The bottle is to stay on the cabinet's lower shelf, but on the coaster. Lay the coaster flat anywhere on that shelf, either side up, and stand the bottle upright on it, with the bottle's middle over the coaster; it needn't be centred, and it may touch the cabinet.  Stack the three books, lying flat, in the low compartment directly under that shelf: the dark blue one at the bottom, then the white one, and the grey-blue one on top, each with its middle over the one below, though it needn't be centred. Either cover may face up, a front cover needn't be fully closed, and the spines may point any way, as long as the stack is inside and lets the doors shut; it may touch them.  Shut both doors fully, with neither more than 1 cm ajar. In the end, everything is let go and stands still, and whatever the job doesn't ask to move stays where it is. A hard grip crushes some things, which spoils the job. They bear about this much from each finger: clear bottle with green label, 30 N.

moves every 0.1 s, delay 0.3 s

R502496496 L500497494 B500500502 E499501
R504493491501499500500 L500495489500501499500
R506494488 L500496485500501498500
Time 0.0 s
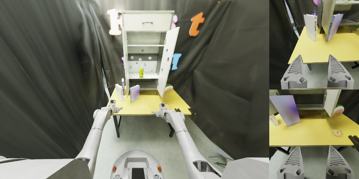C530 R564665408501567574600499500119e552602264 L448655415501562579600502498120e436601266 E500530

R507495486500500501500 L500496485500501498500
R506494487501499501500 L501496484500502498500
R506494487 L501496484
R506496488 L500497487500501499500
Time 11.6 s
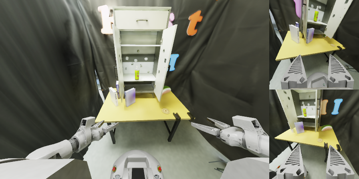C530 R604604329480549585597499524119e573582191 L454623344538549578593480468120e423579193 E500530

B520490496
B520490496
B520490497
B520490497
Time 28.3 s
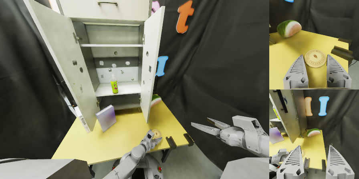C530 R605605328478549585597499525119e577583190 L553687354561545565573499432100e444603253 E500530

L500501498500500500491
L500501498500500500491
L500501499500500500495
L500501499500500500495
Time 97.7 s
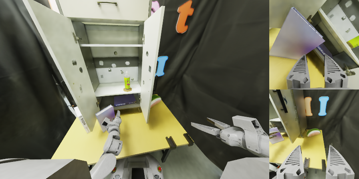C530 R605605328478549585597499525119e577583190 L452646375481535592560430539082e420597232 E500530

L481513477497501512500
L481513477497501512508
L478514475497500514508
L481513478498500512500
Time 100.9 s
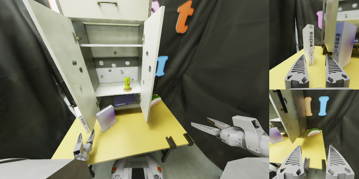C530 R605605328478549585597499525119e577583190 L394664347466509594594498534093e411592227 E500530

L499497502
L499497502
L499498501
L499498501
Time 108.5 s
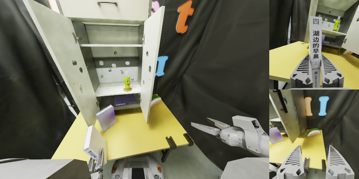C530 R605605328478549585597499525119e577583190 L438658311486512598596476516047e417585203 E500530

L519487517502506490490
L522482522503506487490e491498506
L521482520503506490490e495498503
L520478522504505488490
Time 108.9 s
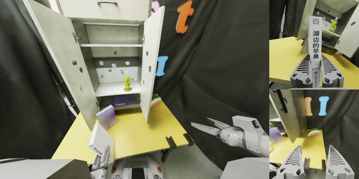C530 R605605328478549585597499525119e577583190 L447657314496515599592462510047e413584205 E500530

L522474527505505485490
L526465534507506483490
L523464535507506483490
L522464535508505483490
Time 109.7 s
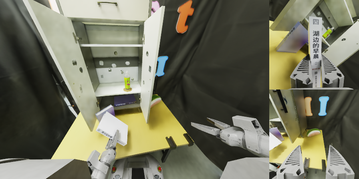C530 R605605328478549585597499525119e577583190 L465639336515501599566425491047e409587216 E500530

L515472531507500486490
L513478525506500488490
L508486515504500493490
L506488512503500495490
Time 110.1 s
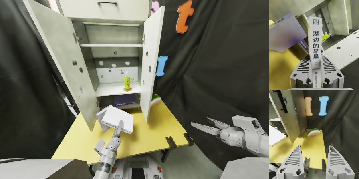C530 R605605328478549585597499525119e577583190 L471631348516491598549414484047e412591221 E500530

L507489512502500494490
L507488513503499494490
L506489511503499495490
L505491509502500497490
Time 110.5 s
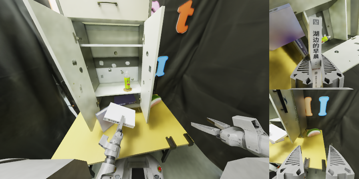C530 R605605328478549585597499525119e577583190 L475627355514485598538409481047e416594225 E500530

L505492507502500497490
L504492506502500497490e507503500
L504492505502500498490
L502492504502499498490
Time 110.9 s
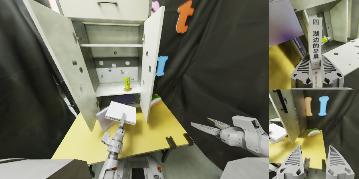C530 R605605328478549585597499525119e577583190 L476625359512483598534408480047e419596227 E500530

L503492504
L503492504502500499490
L502494502
L501495501
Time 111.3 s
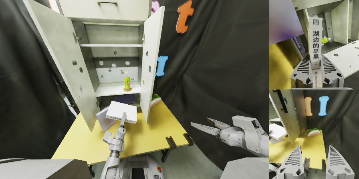C530 R605605328478549585597499525119e577583190 L477624360511483598531407480047e421597227 E500530

L501495500
L501495500
L501496500
L500497500
L500498500
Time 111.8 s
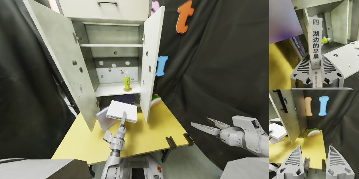C530 R605605328478549585597499525119e577583190 L478623361511482598530407479047e422597228 E500530

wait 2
L502494510500500495490
L505489520500500490490
L509486529500499487490
L509485534499498486490
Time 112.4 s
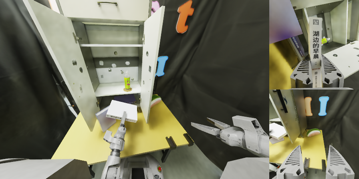C530 R605605328478549585597499525119e577583190 L478623362510481598529407479047e423598228 E500530

L508490527499498489490
L507493528499498491490
L507497533497497490490
L505497526498497492490e520505512
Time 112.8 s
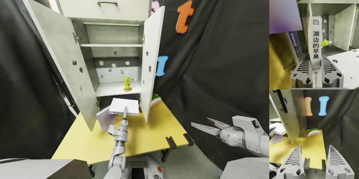C530 R605605328478549585597499525119e577583190 L481617373505481598511403480047e429601234 E500530

L503498527499496495490e523505514
L504502532498495496490
L505500526499497497490
L500500527499495498490
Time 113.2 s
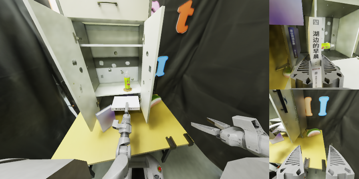C530 R605605328478549585597499525119e577583190 L483617383499483599502401483047e435603240 E500530

L497505532499493498490
L498503524499495498490
L498505521499495499490
L495512524498494499490
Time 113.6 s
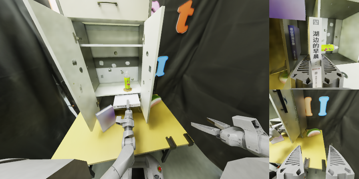C530 R605605328478549585597499525119e577583190 L484618394492485599500401485047e444604249 E500530

L493519528497495499490
L493520529497496500490
L496513518497498500490
L498510520498500500490
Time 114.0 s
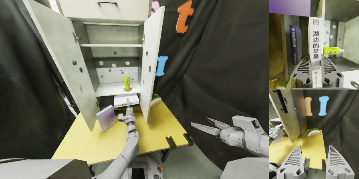C530 R605605328478549585597499525119e577583190 L482622404484488598499401487047e452602259 E500530

L495515526497501501490
L496511520
L498502519
L496503524
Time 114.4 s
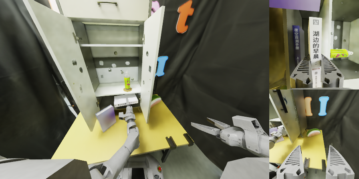C530 R605605328478549585597499525119e577583190 L479629412481491598500400491047e455600268 E500530

L495501527499500500490
L497499527498500499490
L497499525
L497501523497500499490
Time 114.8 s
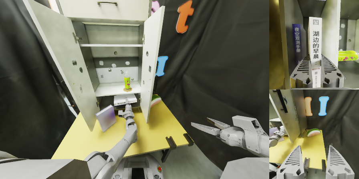C530 R605605328478549585597499525119e577583190 L476631421481493598501400493047e455596277 E500530

L498500521497501499490
L497501520497501499490
L496503517496500499490
L496503516496500499490
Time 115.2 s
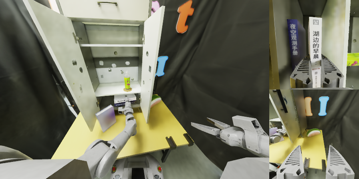C530 R605605328478549585597499525119e577583190 L475631431481497598500400496047e456591286 E500530

L498503514496500499490
L498505512496500499490
L500505507494500498514
L500507502492501497508
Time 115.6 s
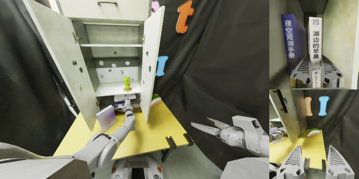C530 R605605328478549585597499525119e577583190 L473632437481501598499400501047e456588290 E500530

L499504499492501499525
L498510497491500499518e489503497
L499509490494499499510e492504494
L498505485
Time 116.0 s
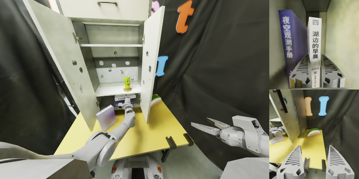C530 R605605328478549585597499525119e577583190 L474633440482511598496401511062e454588291 E500530

L500507481
L502509480
L502508479
L503508478
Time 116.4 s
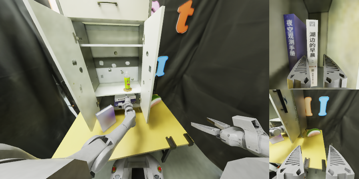C530 R605605328478549585597499525119e577583190 L474633437481515597495401515072e452590288 E500530

L503508478
L503508481
L502508484
L500508490
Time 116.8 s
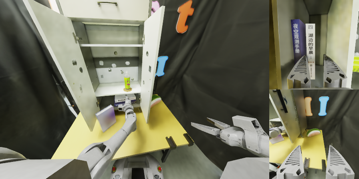C530 R605605328478549585597499525119e577583190 L476633428481515597495401515072e451594281 E500530

L500510490
L501509490
L501509490
L500510490
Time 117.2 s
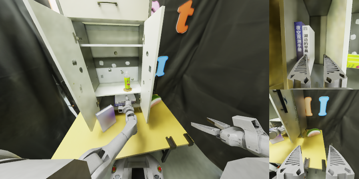C530 R605605328478549585597499525119e577583190 L477633425481515597495401514073e450596278 E500530

L500509491
L500510491
L501509491
L500509493
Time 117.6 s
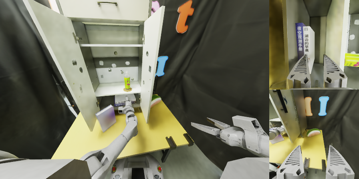C530 R605605328478549585597499525119e577583190 L477633423481515597495401514073e450597276 E500530

L500509495
L499509496
L499509497
L500509497
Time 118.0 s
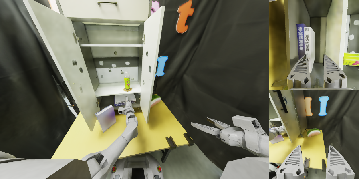C530 R605605328478549585597499525119e577583190 L477633421481515597495401514073e450598275 E500530

L500509497
L500507497
L500504498
L499502499
hold
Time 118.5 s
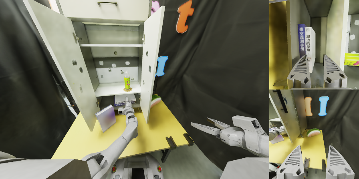C530 R605605328478549585597499525119e577583190 L477634420481516597495401515073e450598274 E500530

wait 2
L507501495499498508500
L515503490498496515500
L517500494498496518500
L515497499497497518500
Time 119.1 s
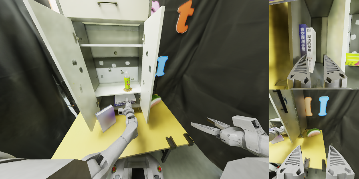C530 R605605328478549585597499525119e577583190 L478636419480516597500401517073e452597276 E500530

L512496501497499518500
L510494502497500518500
L508495502497501519500
L508494502498502519500
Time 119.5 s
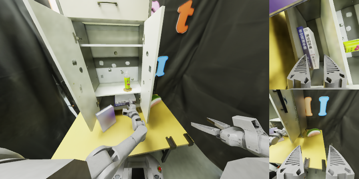C530 R605605328478549585597499525119e577583190 L484637416473515595522405521073e462593282 E500530

L506494500498502519500
L506493498498503519500
L506492496498503519500e504495504
L503493495498502519500
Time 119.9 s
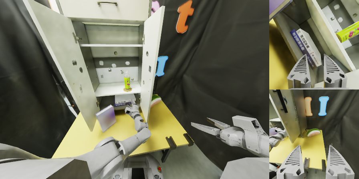C530 R605605328478549585597499525119e577583190 L487637416471511595548415524073e468587288 E500530

L502492494500502519500
L503491493501503519500
L504492490502505518504
L504493490503507517500
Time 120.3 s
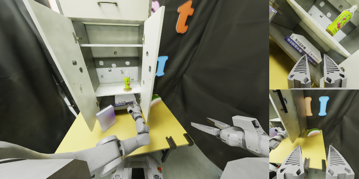C530 R605605328478549585597499525119e577583190 L491635413473507596570433524073e469585290 E500530

L503496490503510515505e453519489
L503498489503513513500e442520485
L501504487499515511500
L503502488498517511500
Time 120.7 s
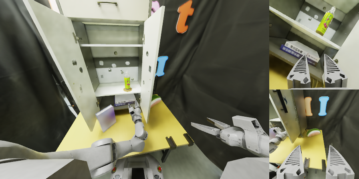C530 R605605328478549585597499525119e577583190 L495630409484495599588453512077e459588288 E500530

L501498490496517510500
L501498491494516509500
L500497494491515509500e438478496
L501496495490514509500e445473497
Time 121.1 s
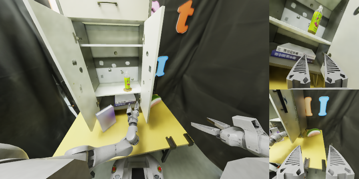C530 R605605328478549585597499525119e577583190 L498631403508497600594466492078e434590285 E500530

L500497496494508506500
L500497498494507505500
L503498498492508506500
L502495498493508506500
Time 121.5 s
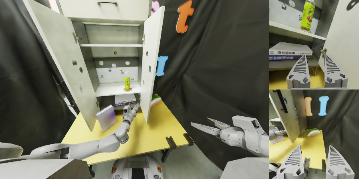C530 R605605328478549585597499525119e577583190 L498630401525510596594475479078e413582284 E500530

L502495497492508506500
L503495497491508506500
L503493498492507506500
L501493501496504504500
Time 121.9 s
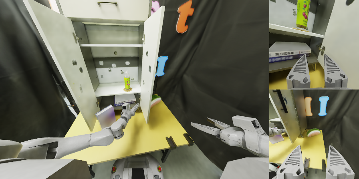C530 R605605328478549585597499525119e577583190 L500630399533524591593479472078e404574286 E500530

L501495502
L501497501
L501498500
L501498501
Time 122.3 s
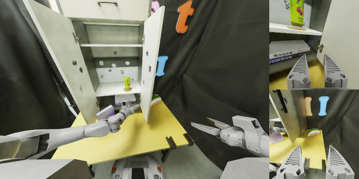C530 R605605328478549585597499525119e577583190 L500629398537532587593482467078e399567287 E500530

L502498501
L501498501
hold
hold
B500499506
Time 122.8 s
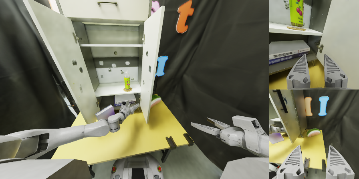C530 R605605328478549585597499525119e577583190 L500629398537532587593482467078e399567287 E500530

B500498511
B499497516
B499497518
B498496519
B498496519
B497496519
B497496519
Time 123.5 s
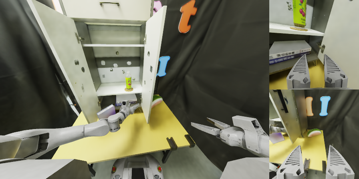C530 R605605328478549584597499526119e577583190 L500629398537532587593482468078e399567287 E500530

B497496519
B497496520
B497495519
B497495519
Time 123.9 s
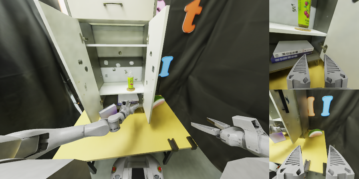C530 R607607329478549584597499525119e579584191 L502630400537532587593482467078e401568289 E500530

B497495519
B497496519
B496496519
B496496519
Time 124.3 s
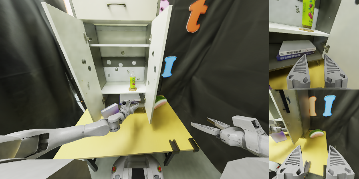C531 R605608330477549584596499527119e579586192 L499632399536532588593482468078e400570287 E500530

B496496519
B497496519
B497496519
B497496519
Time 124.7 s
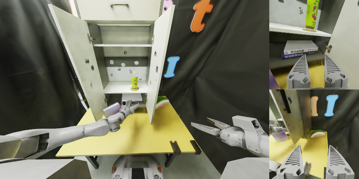C531 R603606329477549584596499527119e577584191 L497630398535532588593482469078e398568285 E500530

B497496520
B497496520
B497496519
B496496519
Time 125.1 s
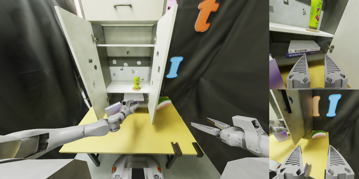C530 R605608334477549584596499526119e579585195 L500632403536532587593482468078e400570291 E500530

B496496519
B496496519
B497495519
B497496514
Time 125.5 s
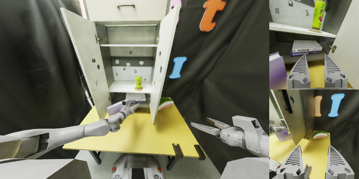C530 R605608333478549584597499526119e578585195 L500632403537532587593482468078e400570291 E500530

B498497508
hold
hold
hold
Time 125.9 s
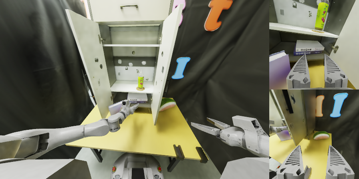C530 R605608328478549585597499525119e577585190 L501631399537532587593482467078e400569288 E500530

hold
L502500502494502504500
L504501505488504508500
L501497511487504510500
L498497513487504511500
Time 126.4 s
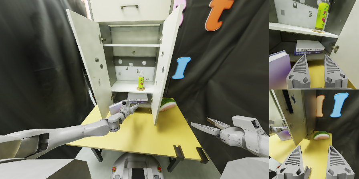C530 R605608328478549585597499525119e577585190 L502633399538537585592481467078e400567290 E500530

L499497513487504512500
L497498515488504513500
L498498515490504514500
L498498516490504515500
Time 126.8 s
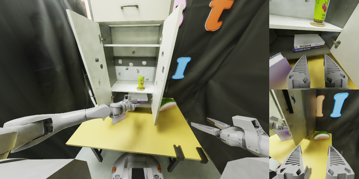C530 R605608328478549585597499525119e577585190 L502634401537556574592487464078e401559298 E500530

L499500514491505515500
L498499514492506515500
L496501513492507515500
L495499514493508516500
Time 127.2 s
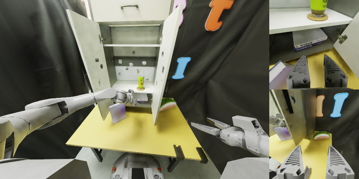C530 R605608328478549585597499525119e577585190 L502635405528574561592499460078e410549310 E500530

L494499511494509515500
L493497511495510515500e539473516
L489496510496511514506
L488496507496512513506
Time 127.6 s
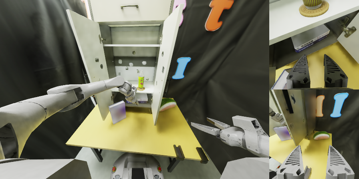C530 R605608328478549585597499525119e577585190 L500638409516586549586512450078e424539320 E500530

L482492505496513512505
L479487503495513511500
L472479500495513510500e515457500
L469473498495513509500e508455497
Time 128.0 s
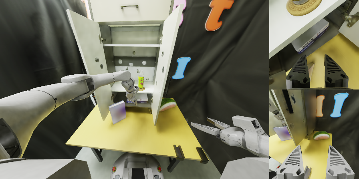C530 R605608328478549585597499525119e577585190 L495638411507592539570523432084e438526325 E500530

L468462503496511506505
L466463500496508504505
L463466497497505502500
L462469495498502500500
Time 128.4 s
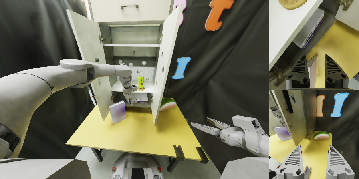C530 R605608328478549585597499525119e577585190 L483631407501596527553523418087e441512324 E500530

L463475494499499498500
L468481494500498497500
L474486495500498497500
L482491497e487488491
